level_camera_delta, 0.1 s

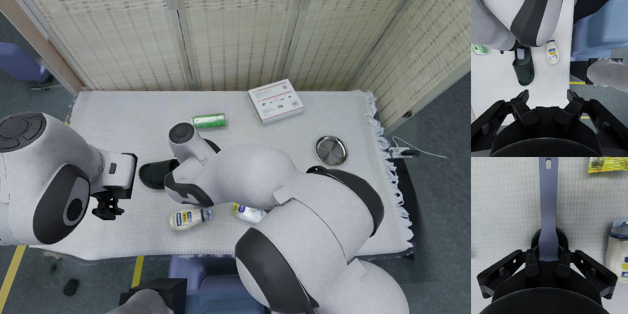R -132 872 288, 0 100 0, -3 -1 -100, 32. L -279 597 139, -1 100 -2, 0 -2 -100, 85. Camera 903, 2 93 38, 100 -2 0

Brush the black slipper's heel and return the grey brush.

R502483497500500500468
